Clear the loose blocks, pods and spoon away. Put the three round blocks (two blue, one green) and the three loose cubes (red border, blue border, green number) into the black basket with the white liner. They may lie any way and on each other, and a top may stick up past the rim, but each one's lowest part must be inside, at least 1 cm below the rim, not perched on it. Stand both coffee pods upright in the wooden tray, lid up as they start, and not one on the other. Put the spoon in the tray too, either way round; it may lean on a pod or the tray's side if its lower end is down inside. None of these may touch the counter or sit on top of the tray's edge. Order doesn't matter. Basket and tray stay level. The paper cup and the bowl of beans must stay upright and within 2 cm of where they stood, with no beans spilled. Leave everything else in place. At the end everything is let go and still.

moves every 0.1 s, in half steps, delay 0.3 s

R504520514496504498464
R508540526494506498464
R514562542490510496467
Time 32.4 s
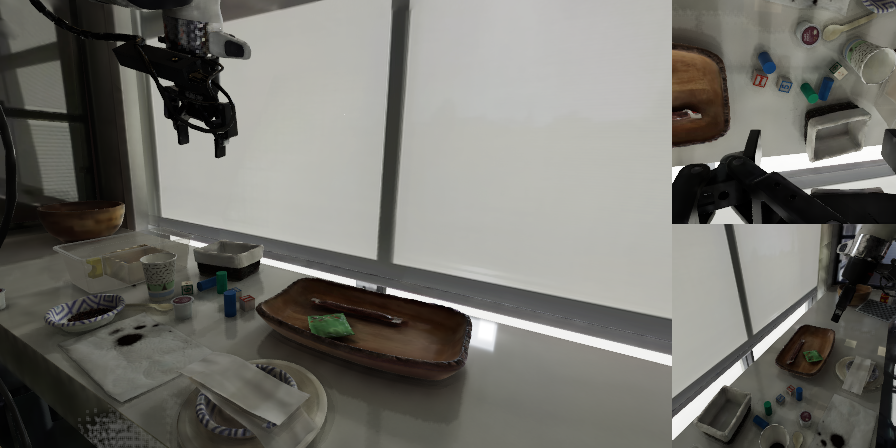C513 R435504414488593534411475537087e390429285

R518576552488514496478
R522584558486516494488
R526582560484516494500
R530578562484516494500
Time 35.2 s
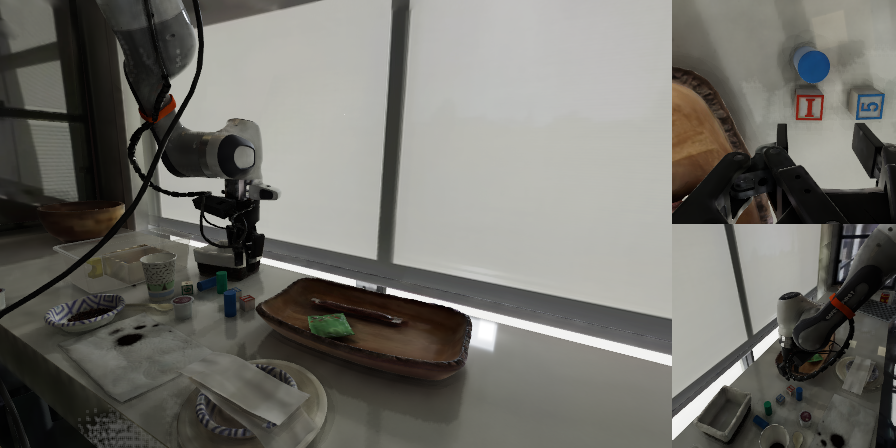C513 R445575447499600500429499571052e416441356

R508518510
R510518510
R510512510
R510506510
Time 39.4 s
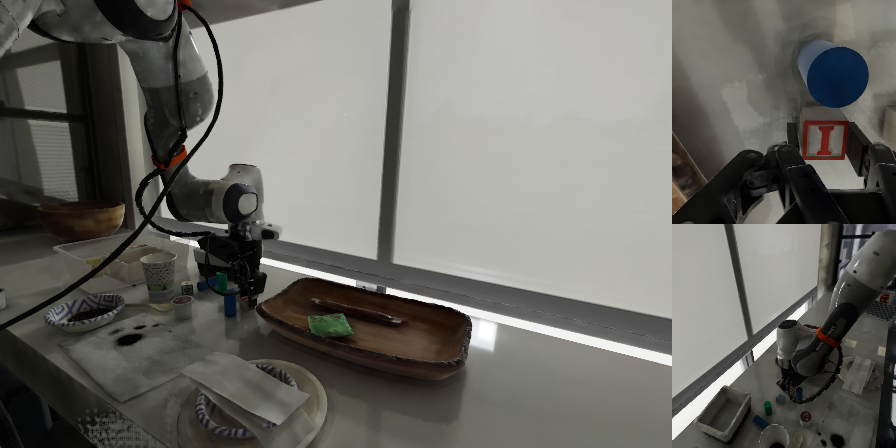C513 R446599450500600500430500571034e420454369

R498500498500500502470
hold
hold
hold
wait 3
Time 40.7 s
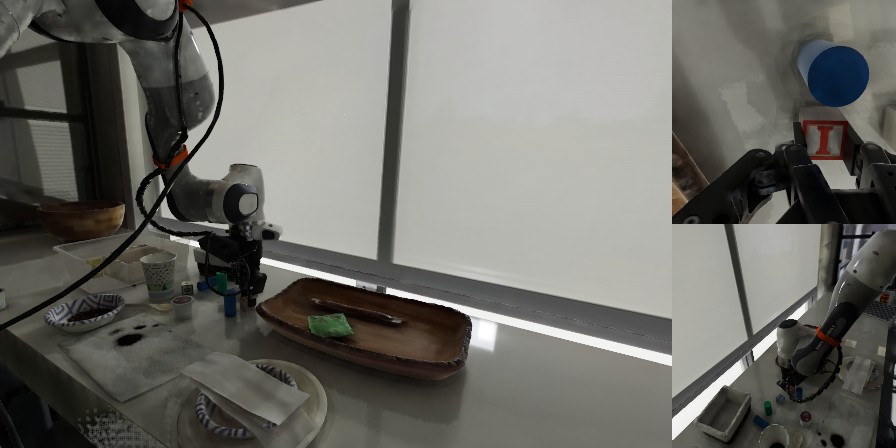C513 R446599450500600501430499572030e420453368

R478376554504484496490
R474388562506484494490
R470414568506482494490
R470436572504482494490
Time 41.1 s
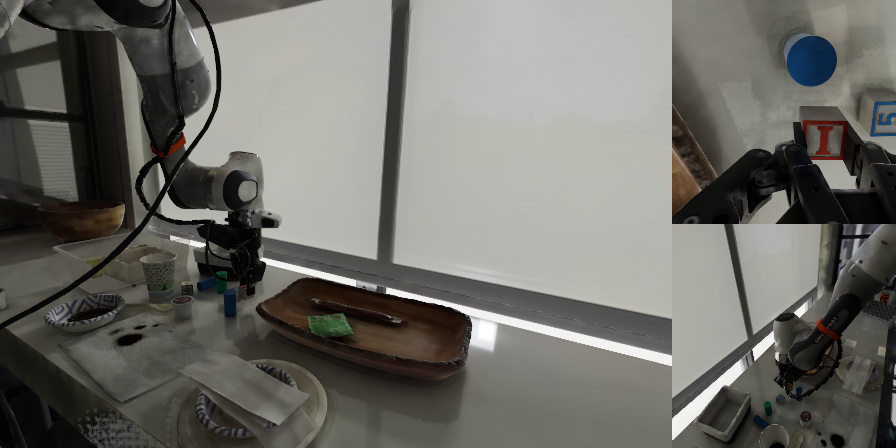C513 R444590453499600501428499570030e418450366

R472454580504482494490
R474464586504482492490
R476476594504482492490
R476484598504482492490
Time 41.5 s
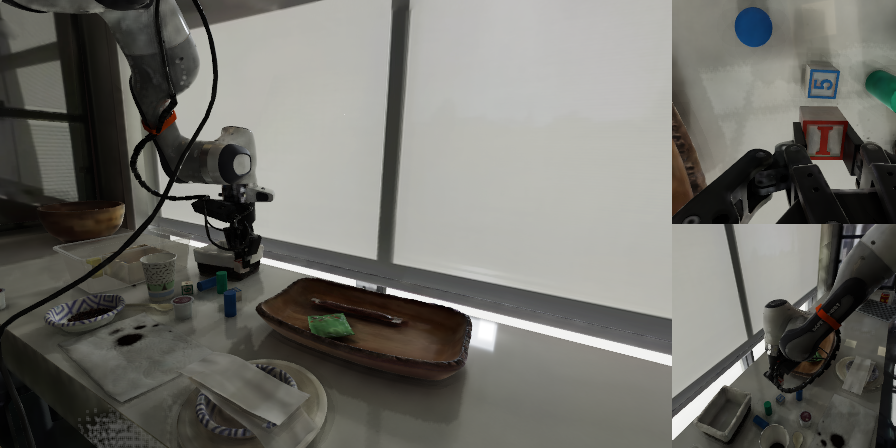C513 R439576463500600505423497563030e415447364

R476490602504482492490
R478492604504484492490
R478492606504484492490
R478492606504482492490
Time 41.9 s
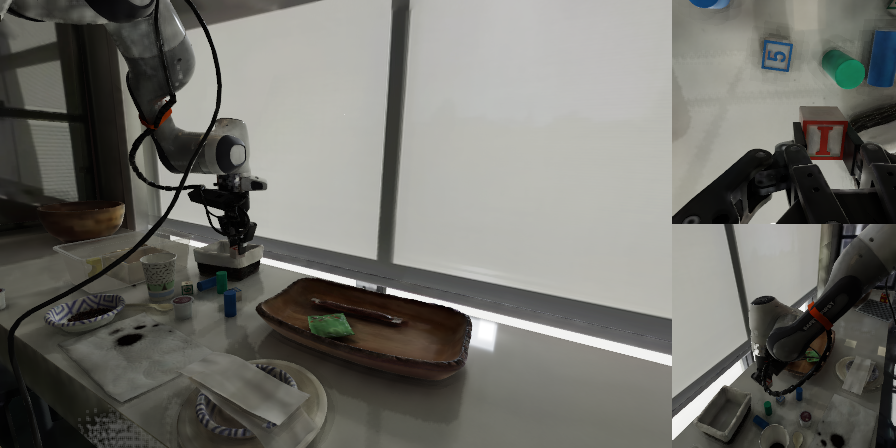C513 R433571475500600508418495556030e413450367

R476496608506482492490
R476498608506482490490
R476508610506482490490
R476514610506482490490
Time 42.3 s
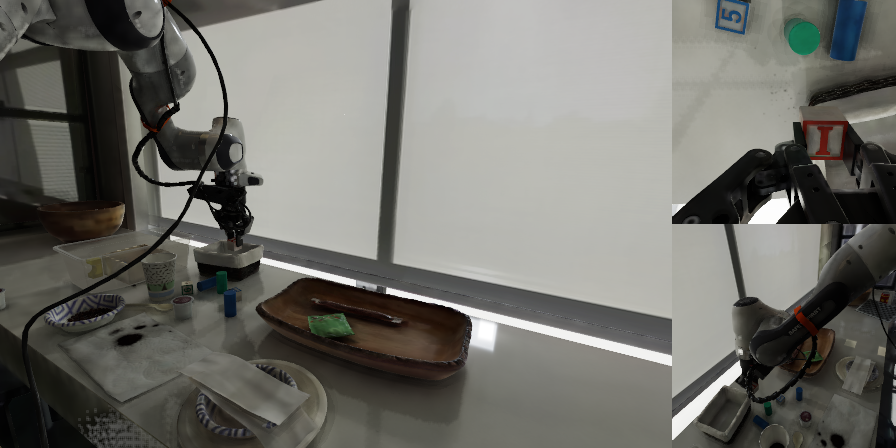C513 R427570488500599511413494550030e412456373

R476530606506484492490
R480544604506484492490
R484564592506484492490
R488578582506484492490
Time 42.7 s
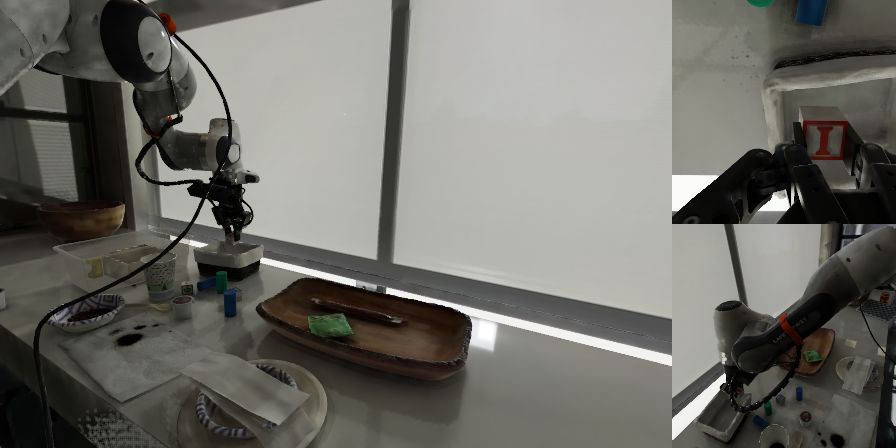C513 R421570501500599514409494542030e411466379

R496584562506490492490
R500578548504494492490
R504566538504496492490
R506538532504496490490
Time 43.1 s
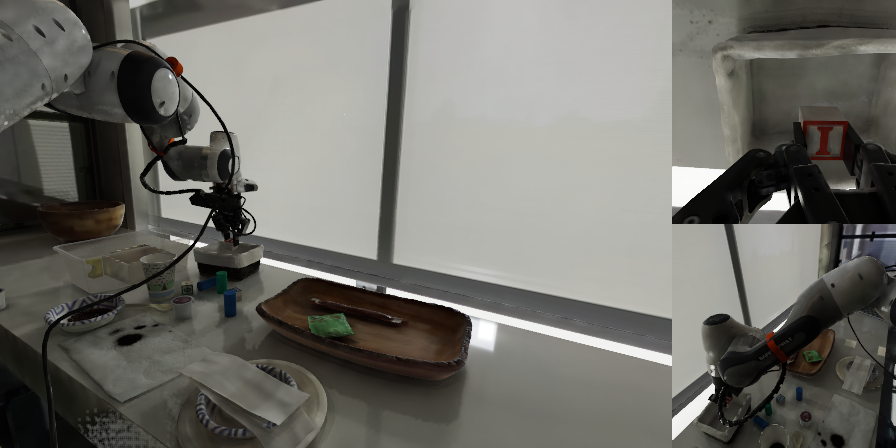C513 R417579511498599516407493535030e410479386

R506528528504498490490
R504522524504498490490
R504522520504498490490
R504522516504498490490
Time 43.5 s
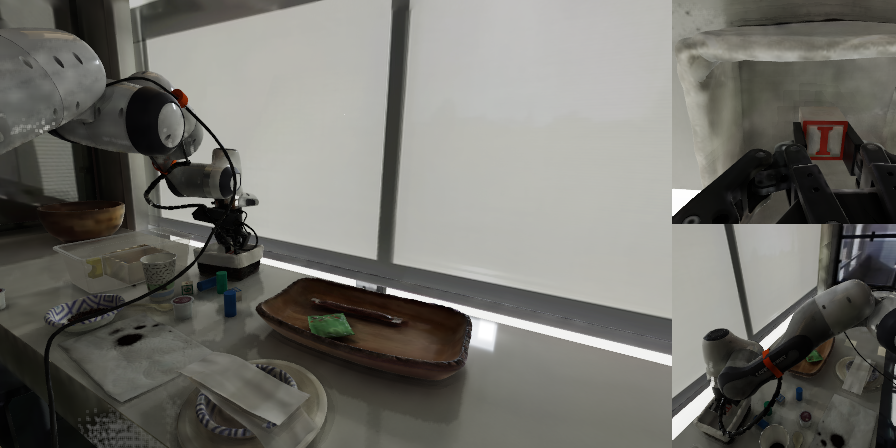C513 R417589514498599516406492534030e409490389

R506522516504498490490
R506520516504498490490
R506520518504498490490
R506518518506498490490
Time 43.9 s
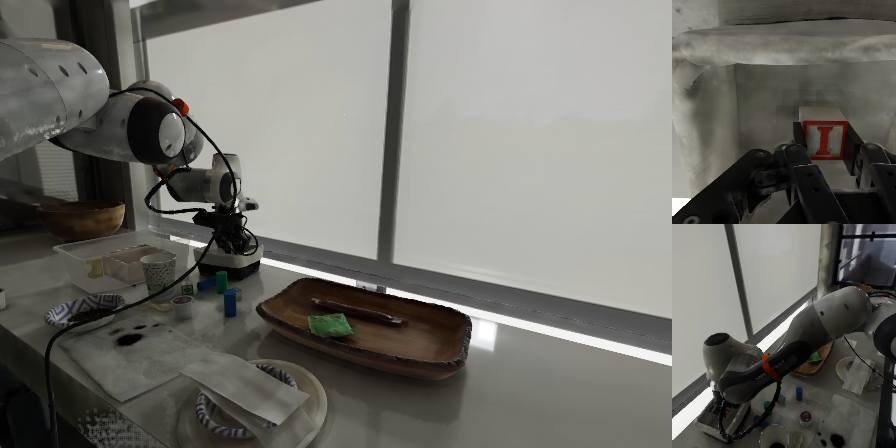C513 R417593514498599516406492534030e409493390

R506514518506498490490
R506508518506498490490
R506502518504498490490
R506500518504498490490
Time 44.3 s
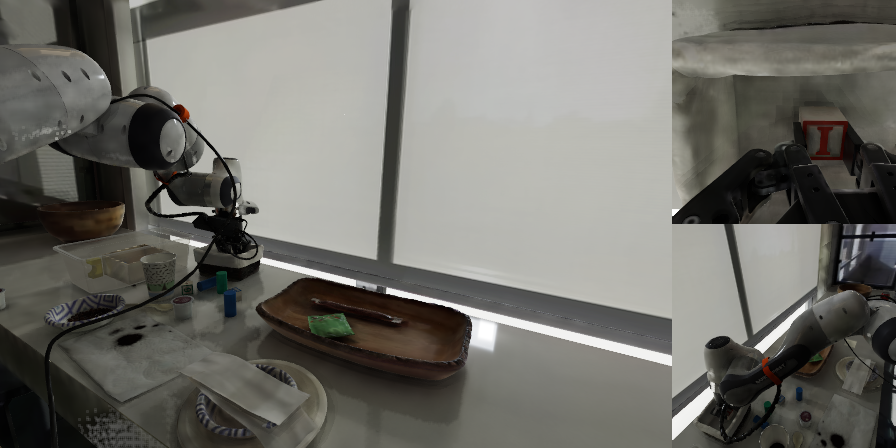C513 R417596514498599516406492534030e409495390

R506500516504498490490
R506500514504498490490
R504502512504498492490
R504500510502500494490
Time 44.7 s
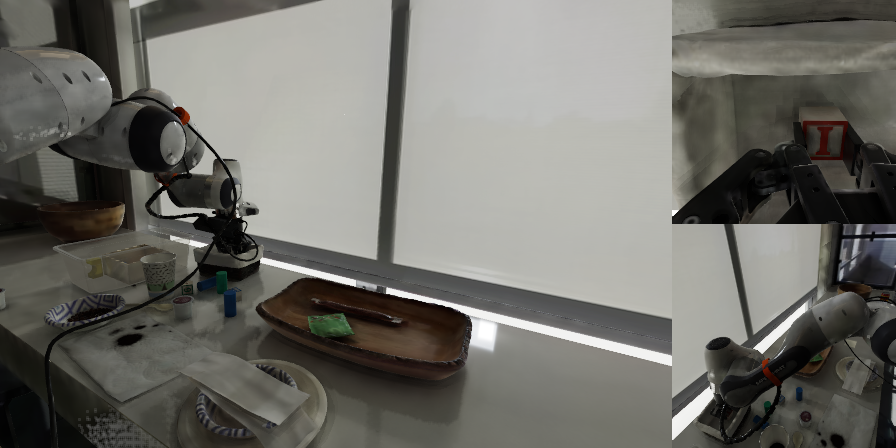C513 R417596515498599517406492534030e409496390

R504500506
R504500502
hold
hold
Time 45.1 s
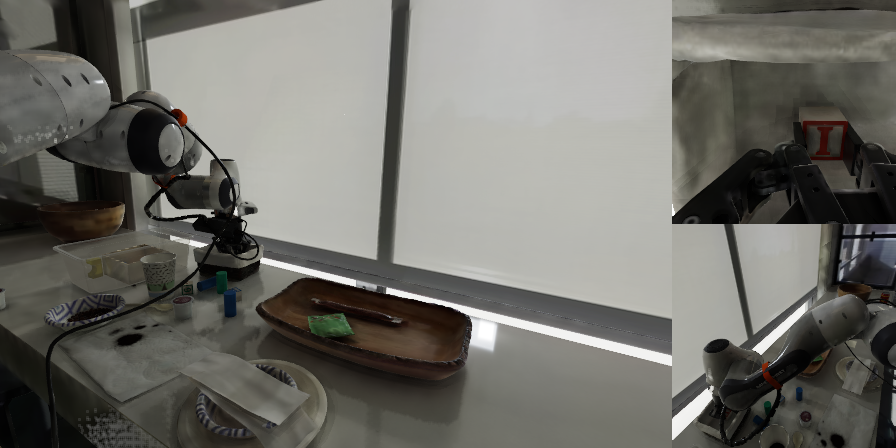C513 R417596516501598518405495532030e408497390

hold
hold
hold
R500500498500500500517
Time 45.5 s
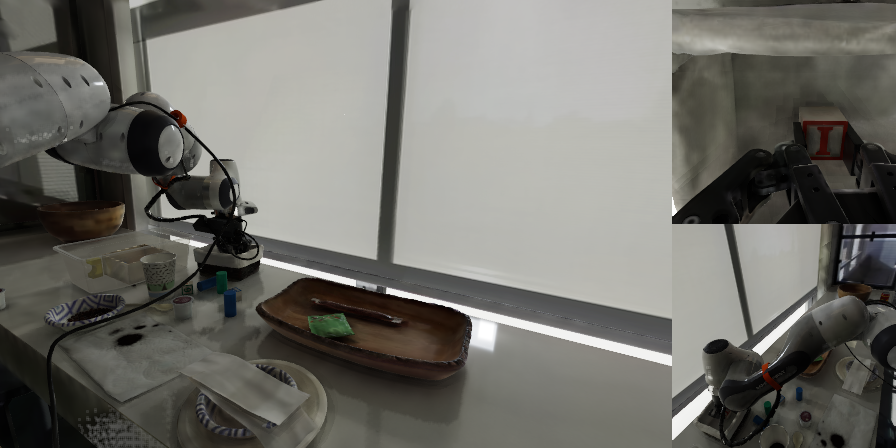C513 R418596517502598518406496533030e408498391

R500500498500500500517
R500500498500500500517
R500500498500500500511
hold
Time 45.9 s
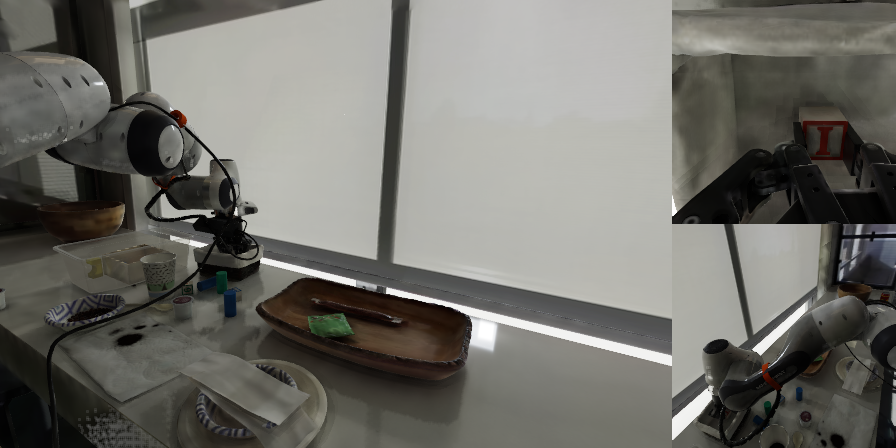C513 R418596517502598518406496533033e408498391

hold
hold
hold
hold
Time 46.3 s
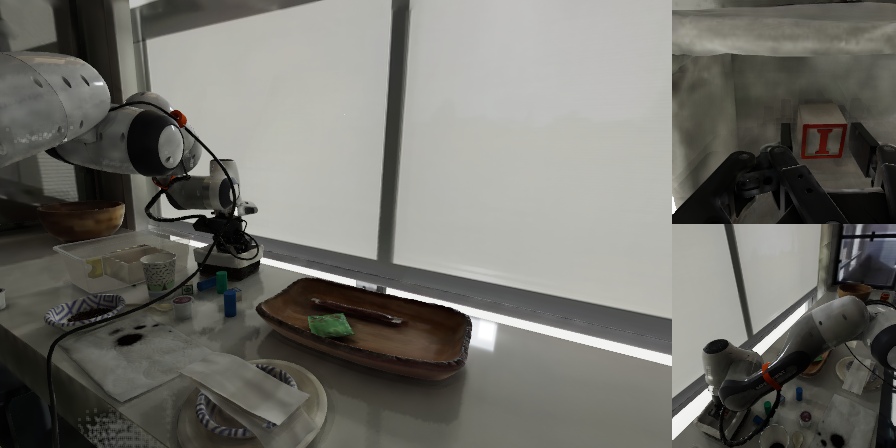C513 R418596517502598518406496533047e408498391

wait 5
R500472496
R500448494
R498424484494508502500
R496408474486516504500
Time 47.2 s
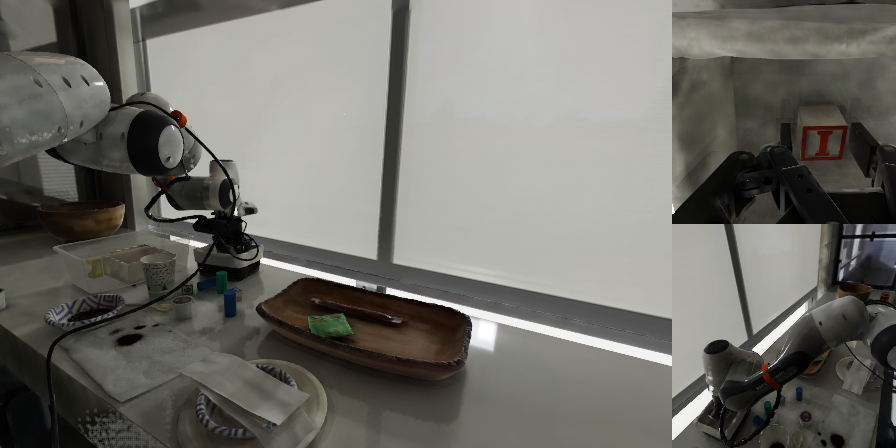C513 R418596517502598518406496533047e408497390

R494410456476526508500
R490416446472532512500
R482430436470538516500
R478442430470540518500
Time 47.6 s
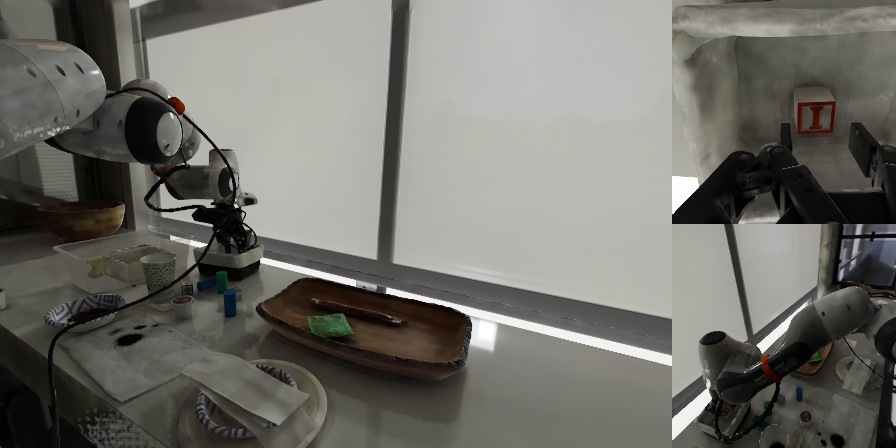C513 R418587516502599517407496537047e408492390

R474458422470540520500
R474468418472540520500
R472480410472540524500
R472486404472540526500
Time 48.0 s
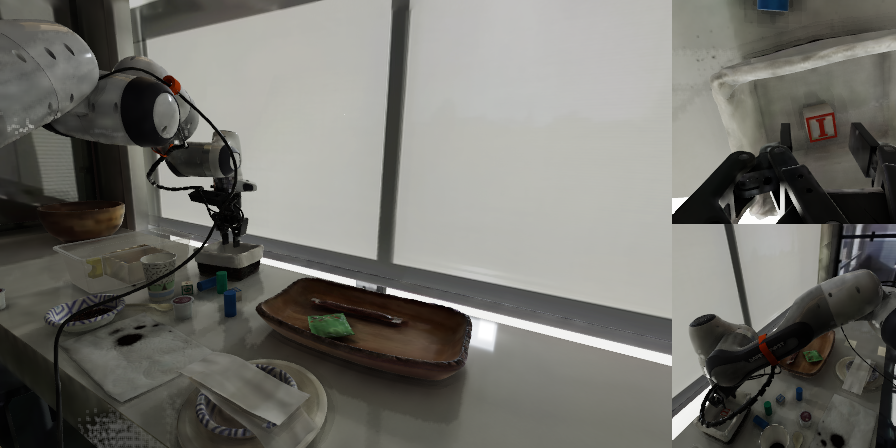C513 R417577508499600503416498555047e408486388

R470492400474542528500
R466496398474542528500
R458502400476540530500
R452506402476540532500
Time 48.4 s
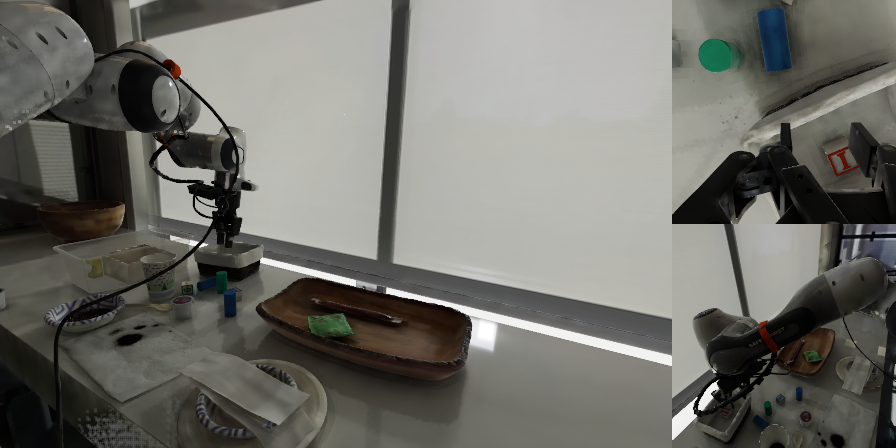C513 R415575497490599492430499571047e410480386

R448514414480538532500
R450518428484536530500
R454516446488530526500
R458514464494520520500
